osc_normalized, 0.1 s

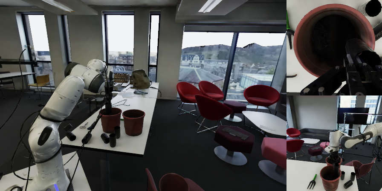R 502 452 291, 0 -1 -100, -66 -75 1, 6. Camera 38 -740 735, 56 78 -28, 82 -57 3

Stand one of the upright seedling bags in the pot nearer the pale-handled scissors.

[0.000, 0.000, -0.094, 0.000, 0.000, 0.000, 0.99]
